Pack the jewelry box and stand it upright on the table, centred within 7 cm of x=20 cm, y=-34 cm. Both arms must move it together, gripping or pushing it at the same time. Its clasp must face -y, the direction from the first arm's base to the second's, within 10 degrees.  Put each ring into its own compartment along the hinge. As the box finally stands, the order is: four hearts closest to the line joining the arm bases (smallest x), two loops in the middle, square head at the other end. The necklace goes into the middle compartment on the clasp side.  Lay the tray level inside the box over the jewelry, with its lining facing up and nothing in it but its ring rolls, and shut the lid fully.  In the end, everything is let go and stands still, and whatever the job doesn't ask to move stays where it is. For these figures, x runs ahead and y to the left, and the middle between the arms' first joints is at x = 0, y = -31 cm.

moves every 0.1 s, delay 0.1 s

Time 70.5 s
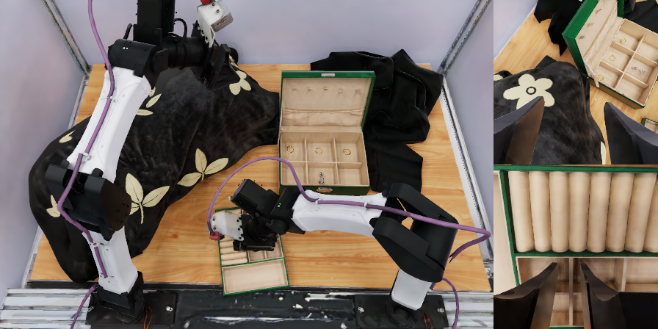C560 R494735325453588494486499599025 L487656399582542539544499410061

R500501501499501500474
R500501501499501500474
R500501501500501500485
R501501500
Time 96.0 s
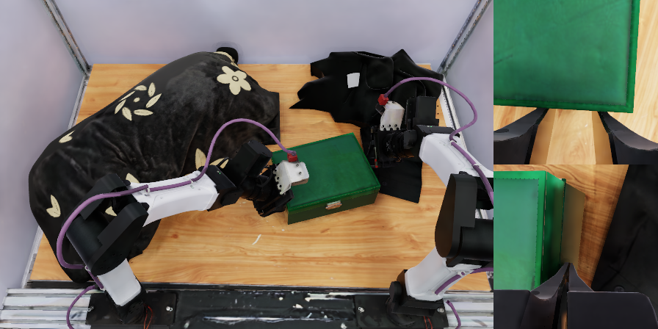C560 R567722378457579543590532531000 L515722348571568518526499403036

R406485434472458536500 L546403494516445457500
R406485428469459534500 L541411498515443459500
R410484424467461531500 L533420512514443461500
R415483420465463528500 L520430526516440466500
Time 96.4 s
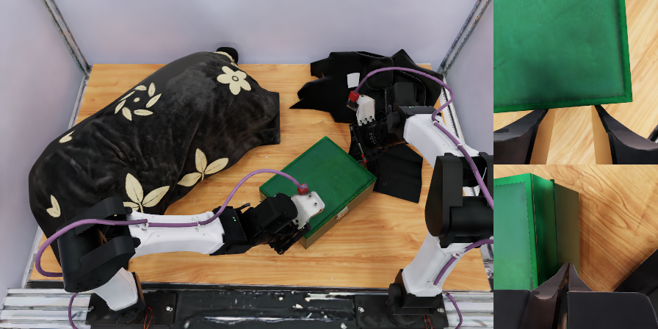C560 R554721379444579525574534558000 L520722329561568540554501416036

R421484415463464524500 L511440532517438472500
R426485412460467521500 L508445534520441477500
R431485408458469518500 L503450535523443482500
R435483405457471515500 L496452537526447485500
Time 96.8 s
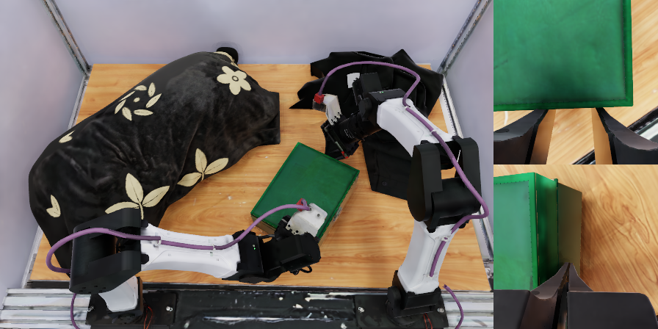C560 R540721379438578506550534579000 L522723320544568558580500440036

R440482402455472512500 L488455540528450489500
R445481400454474509500 L482457542530454493500
R450480400454475506500 L478457545532458497500
R455480398453477503500 L475458545533463500500
